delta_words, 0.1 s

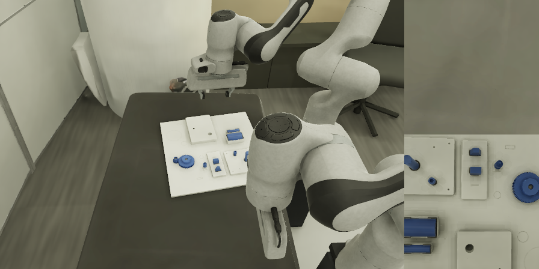R 48 672 873, -5 100 -3, -98 -6 -20, 78. L 136 615 345, 6 100 -2, -3 3 100, 77. Camera 919, 0 71 71, 100 0 0

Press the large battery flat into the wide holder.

R left 5 down 18 near 5 tipaway 2 cw 1 tipright 3 close 1
